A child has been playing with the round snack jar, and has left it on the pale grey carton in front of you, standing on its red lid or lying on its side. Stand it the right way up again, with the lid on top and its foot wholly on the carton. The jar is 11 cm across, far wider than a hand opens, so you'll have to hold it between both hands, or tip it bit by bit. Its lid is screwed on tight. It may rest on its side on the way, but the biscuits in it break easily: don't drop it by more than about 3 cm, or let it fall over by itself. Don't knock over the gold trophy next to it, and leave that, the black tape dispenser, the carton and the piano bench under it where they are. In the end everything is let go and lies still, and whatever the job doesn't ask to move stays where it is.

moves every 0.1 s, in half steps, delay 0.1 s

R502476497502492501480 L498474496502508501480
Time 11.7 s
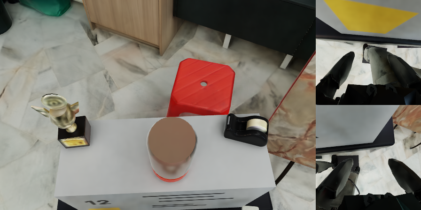C559 R565732276509589544600493493076e547649235 L456739272509589544599487505077e457655237

R504452491503484502480 L497446490503516500480
R504408508509472504490 L501402498508530499489
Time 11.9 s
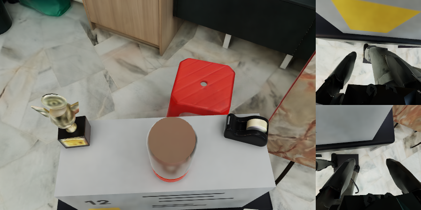C559 R566730271508590542600493497057e547650227 L454736269509589544599489503058e456655228

R504382521514466505500 L509380502508538496500
R502376511512462507500 L509362514517542498500
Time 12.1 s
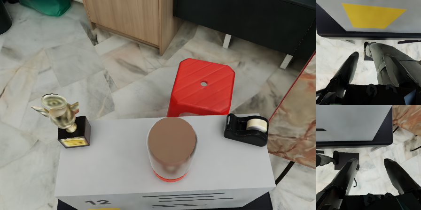C559 R568721272503589545600494506057e550649218 L454728265515590541599487493057e454654216

R497376508513460510500 L506356519518544499500
R495378506513458510500 L508358516518544499500
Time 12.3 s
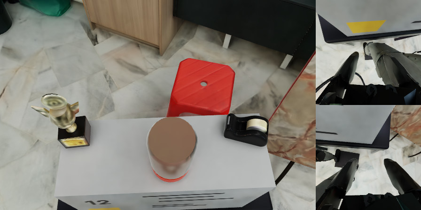C559 R568711272495588547598496519057e554646212 L454717266520588542597487480057e450651210

R495378504513458510500 L509358512517544498500
R492380507514458508500 L513362512517544498500
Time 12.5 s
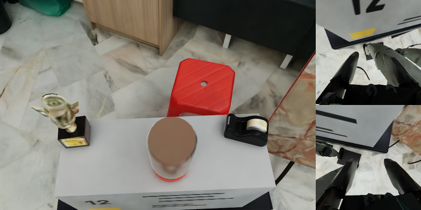C559 R568701271486586548595498532057e559642208 L453705266526587542593489466057e444648207

R491380508514458508500 L513364512517544498500
R486384512514458508500 L515370516517544498500
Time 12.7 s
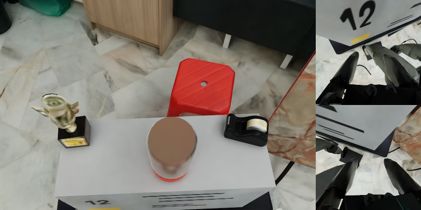C559 R566692271477585548590499545057e563637206 L454694266532585541588490453057e439645206

R485388514512458507500 L518376516516544499500
R477394517512458507500 L523382520516544499500
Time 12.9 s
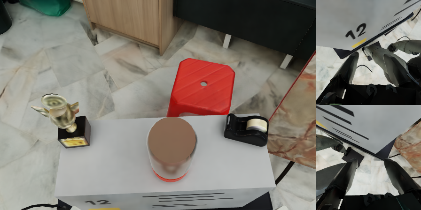C559 R564683272468583546583500556057e567633205 L455684267538584539580491441057e433642208

R471396518512458507500 L525386524516544499500
R462402524514458508500 L528394526514544498500
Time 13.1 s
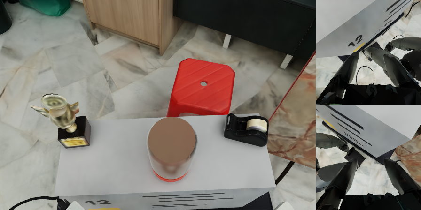C559 R561674274460581543574501567057e570630207 L458675269543582536571493430057e429639213

R457404527514458508500 L531400529514544498500
R449410531512458507500 L537408533513544500500
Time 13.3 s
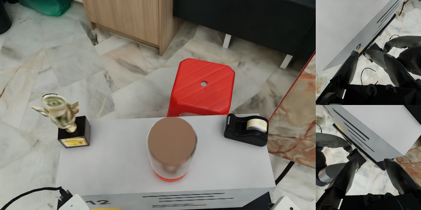C559 R557667276452578540565500576057e572628210 L460666272549581533561496421057e425637220

R440414533512458507500 L542414537512544501500
R429424534510458507500 L551424541510544500500
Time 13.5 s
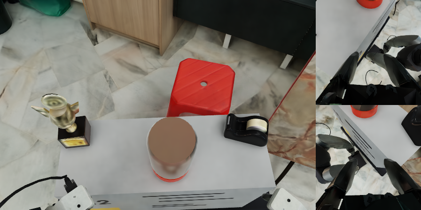C559 R551659280445575537553498585057e574626215 L464657276553579530549501413057e423634229

R421430535508458506500 L556432542507542500500
R438452526504470505500 L541456531503530500500e497452573
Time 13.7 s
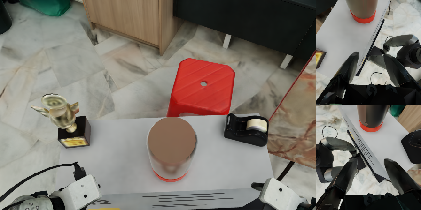C559 R544652284439573531541495591057e575625221 L470650281557578525536504407057e422630239

R459474514500482503500 L526478519499518502500e497460540
R476484509500490503500 L519486514500512500500
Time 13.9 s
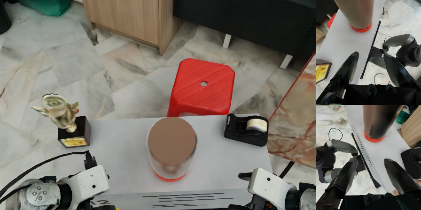C559 R539650285436572526534496594057e576624226 L472649282558579519530501405057e422627245

R479482514503492502500 L519480522506512499500
R482480514503492502500 L513480522508510499500
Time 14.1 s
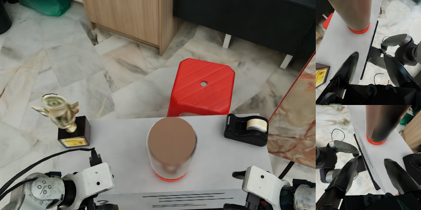C559 R536649286435572524531496595057e576624228 L474648283559579517526502403057e423625247

R484480515503494502500 L512478521508508499500
R485482514503494502500 L512478521508508499500
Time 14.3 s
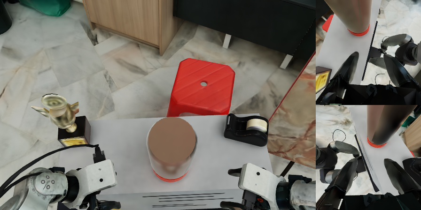C559 R534648287434572522528496596057e575624230 L476647284559579516523502403057e423624249

R488484513503496502500e502486517 L512478521508506499500
R488484513503496502500e502486514 L512478521508506499500
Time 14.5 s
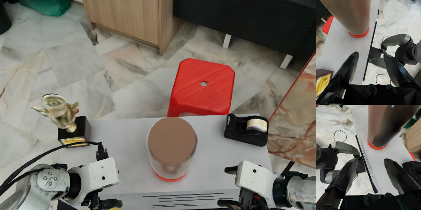C559 R532647287433571520525497597057e575623232 L477647285560579514521502402057e424623250

R492484511 L508480519510504500500
R492482514506498502500 L507480520510504500500
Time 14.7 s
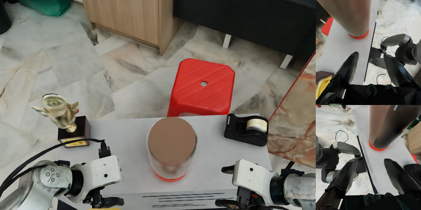C559 R531647287432571518523497597057e575622233 L478646286560579513519502402057e424623251

R493484512506498502500 L506480519510504497500
R492482514506498502500 L507480520510504497500
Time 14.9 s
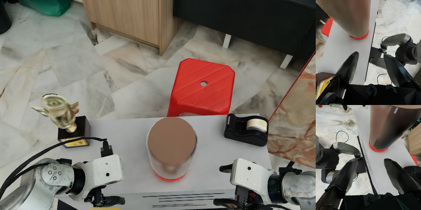C559 R530647288432571518522496598057e575622234 L478646286560579513518502402057e424622252

R493484512 L508480519510504497500
R495484514 L508478519511502498500
